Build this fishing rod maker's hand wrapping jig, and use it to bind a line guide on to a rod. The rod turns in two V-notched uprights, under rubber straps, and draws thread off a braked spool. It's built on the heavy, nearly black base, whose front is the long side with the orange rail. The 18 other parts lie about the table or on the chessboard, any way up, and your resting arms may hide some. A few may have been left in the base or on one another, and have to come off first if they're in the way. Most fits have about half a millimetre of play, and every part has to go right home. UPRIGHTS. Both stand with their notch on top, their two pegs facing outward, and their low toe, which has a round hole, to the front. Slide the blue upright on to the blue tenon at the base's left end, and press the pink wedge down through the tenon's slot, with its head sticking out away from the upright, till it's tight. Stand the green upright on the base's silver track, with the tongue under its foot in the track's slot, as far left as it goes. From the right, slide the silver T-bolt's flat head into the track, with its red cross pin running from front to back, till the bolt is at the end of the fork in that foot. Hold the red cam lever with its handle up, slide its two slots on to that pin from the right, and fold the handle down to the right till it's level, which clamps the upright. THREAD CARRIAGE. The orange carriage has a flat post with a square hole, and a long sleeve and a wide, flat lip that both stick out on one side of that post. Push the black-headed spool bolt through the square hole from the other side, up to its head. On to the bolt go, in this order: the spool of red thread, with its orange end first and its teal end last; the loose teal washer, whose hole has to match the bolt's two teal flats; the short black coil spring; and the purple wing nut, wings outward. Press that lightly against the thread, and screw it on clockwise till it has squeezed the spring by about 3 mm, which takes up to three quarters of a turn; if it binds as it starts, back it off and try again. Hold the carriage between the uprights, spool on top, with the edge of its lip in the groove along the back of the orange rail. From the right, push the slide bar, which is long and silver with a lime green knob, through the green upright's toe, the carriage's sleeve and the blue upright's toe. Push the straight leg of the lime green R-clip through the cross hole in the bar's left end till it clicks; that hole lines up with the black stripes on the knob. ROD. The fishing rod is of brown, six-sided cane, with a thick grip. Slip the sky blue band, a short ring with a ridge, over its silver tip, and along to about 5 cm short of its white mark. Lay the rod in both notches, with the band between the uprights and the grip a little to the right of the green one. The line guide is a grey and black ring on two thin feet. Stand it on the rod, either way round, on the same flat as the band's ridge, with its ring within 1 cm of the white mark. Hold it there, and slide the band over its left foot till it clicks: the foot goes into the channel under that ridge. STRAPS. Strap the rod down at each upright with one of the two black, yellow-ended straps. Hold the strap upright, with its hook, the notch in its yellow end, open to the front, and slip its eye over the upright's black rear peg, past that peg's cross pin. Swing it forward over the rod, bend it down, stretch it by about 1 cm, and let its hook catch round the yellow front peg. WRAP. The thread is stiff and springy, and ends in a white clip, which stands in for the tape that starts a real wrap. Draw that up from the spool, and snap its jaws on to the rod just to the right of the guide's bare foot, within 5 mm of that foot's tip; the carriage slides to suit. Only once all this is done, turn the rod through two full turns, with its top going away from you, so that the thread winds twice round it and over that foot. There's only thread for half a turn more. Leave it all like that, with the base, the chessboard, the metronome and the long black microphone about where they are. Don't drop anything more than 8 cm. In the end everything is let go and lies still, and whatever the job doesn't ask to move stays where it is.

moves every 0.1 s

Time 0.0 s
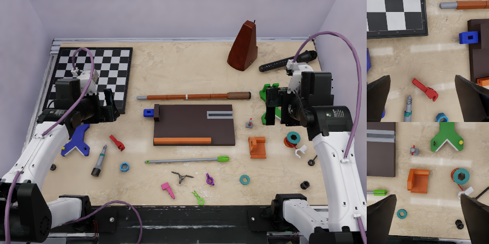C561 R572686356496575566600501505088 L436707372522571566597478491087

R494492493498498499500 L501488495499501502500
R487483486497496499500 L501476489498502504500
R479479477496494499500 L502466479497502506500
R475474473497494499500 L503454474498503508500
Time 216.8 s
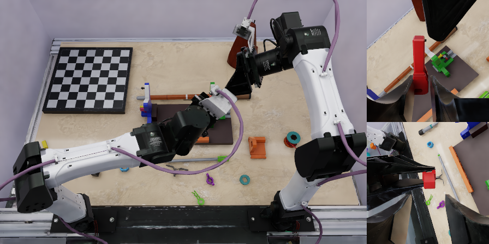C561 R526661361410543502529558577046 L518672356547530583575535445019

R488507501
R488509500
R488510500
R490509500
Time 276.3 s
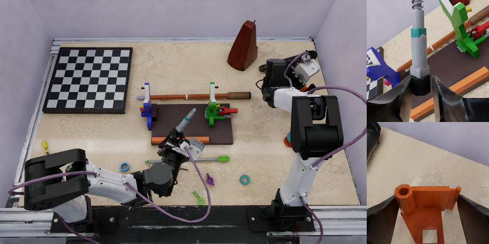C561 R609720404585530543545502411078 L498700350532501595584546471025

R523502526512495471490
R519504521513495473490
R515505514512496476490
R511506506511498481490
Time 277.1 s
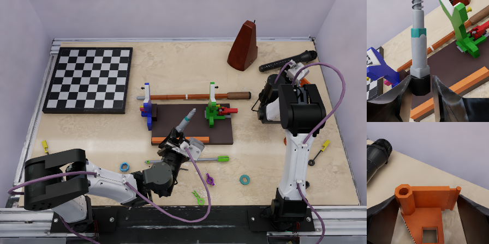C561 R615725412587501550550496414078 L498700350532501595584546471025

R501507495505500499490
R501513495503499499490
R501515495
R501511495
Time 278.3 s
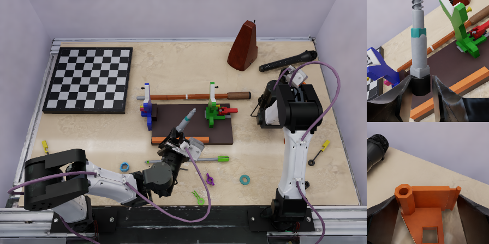C561 R615729410587498550550497413078 L498700350532501595584546471025

R500497500
hold
hold
hold
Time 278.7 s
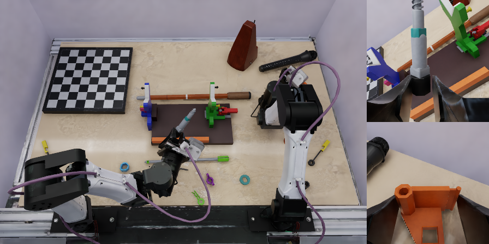C561 R615728410587497550550499413078 L498700350532501595584546471025

hold
R500500501499500500514
R500500501499500501506
R500500501499500500505
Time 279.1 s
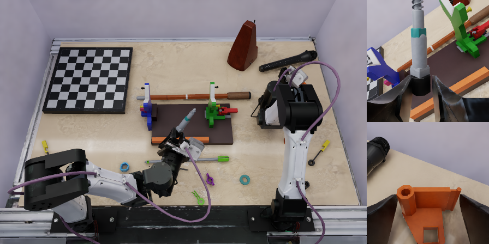C561 R615728411586497550550499414084 L498700350532501595584546471025

hold
hold
hold
R494500498
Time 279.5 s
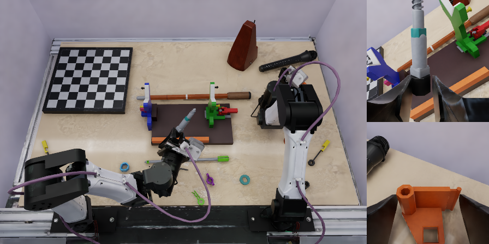C561 R615728410586498550550498414084 L498700350532501595584546471025

R488499495
R480499490
R475499486
R472496485
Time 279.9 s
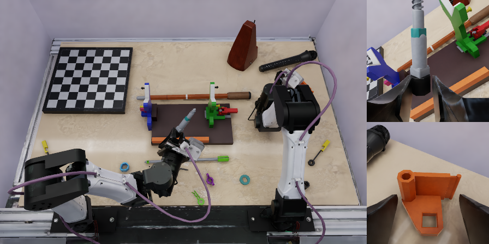C561 R611731408585500552552495415084 L498700350532501595584546471025

R474491485504502501500
R484482488501497502500
R491475491496491504500
R496470496493486505500
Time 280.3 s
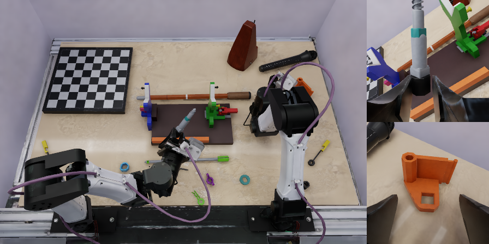C561 R605729404583503556556491418084 L498700350532501595584546471025

R497472503490482506500
R499483505486480506500
R500496504481478506500
R499502503479476506500
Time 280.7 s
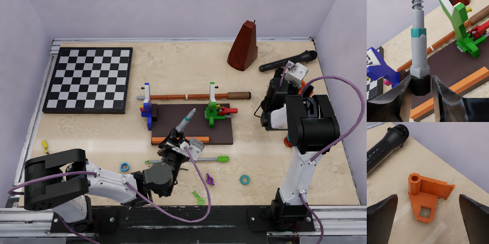C561 R607720406572513569570487430084 L498700350532501595584546471025

R499501503480476506500
R499500503480475505500
R499498504480475505500
R499494507481475505500
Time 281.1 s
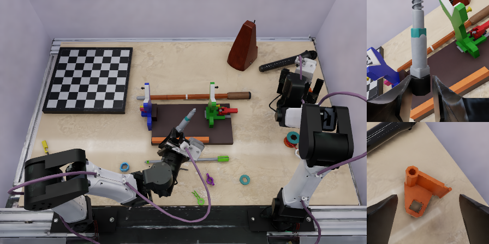C561 R610721405555532577583480449084 L498700350532501595584546471025

R499487511483474505500
R499482512484474504500
R499482510484474504500
R499484507484474504500
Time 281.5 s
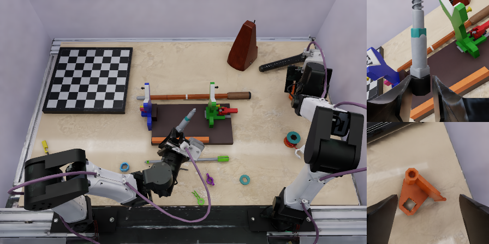C561 R612719407538546580592478468084 L498700350532501595584546471025

R499486505484474505500
R498488504484474505500
R498490503483474505500
R497497503482474505500
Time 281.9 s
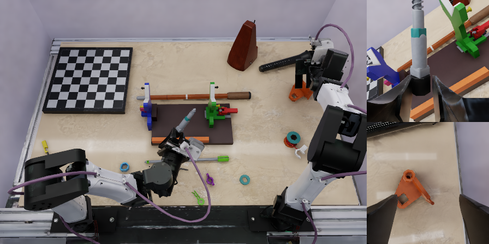C561 R615712409517560578598479494084 L498700350532501595584546471025

R496506500480474506500
R495512497479474506500
R494512495479474506500
R493512495480474506500
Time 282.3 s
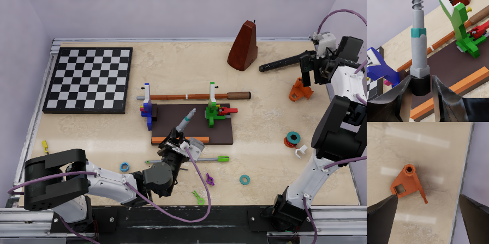C561 R617712410498573568597485519084 L498700350532501595584546471025

R493513495480474507500
R491516494483478507460
R490517492485482506460
R489517490487485506463
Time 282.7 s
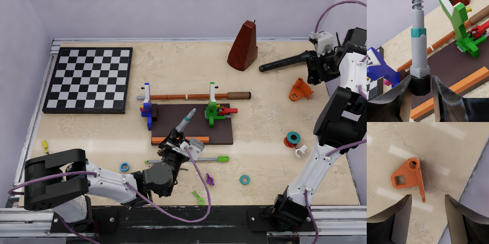C561 R617716410484583554592493538044 L498700350532501595584546471025

R490513493489486505490
R493509497493488504494
R494507497495492504500
R494505497497495503500
